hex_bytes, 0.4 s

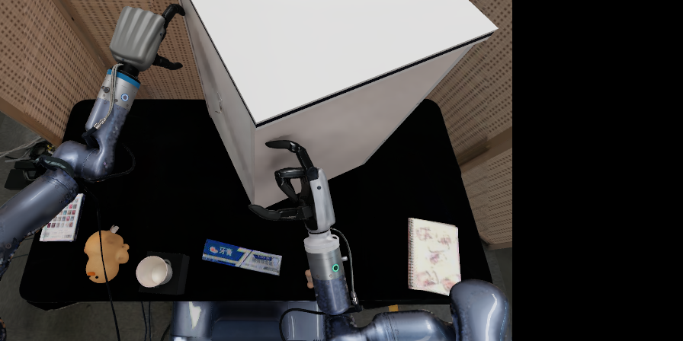R 13 407 152, -85 -53 5, 25 -31 92, 91, tips -12 80 134, -18 155 142, -21 85 84, -35 80 71, -51 87 61. L -165 448 480, 45 70 56, 16 -67 72, 90, tips -18 83 133, -12 158 137, 6 84 83, 22 84 71, 39 90 64. Camera 886, 0 93 38, 100 -1 0

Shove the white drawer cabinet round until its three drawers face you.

7B981486A7C97F67E202580080080080080080080080080080080080080080080082D84A81F8228077D6000800800800800800800800800800800800800800800800
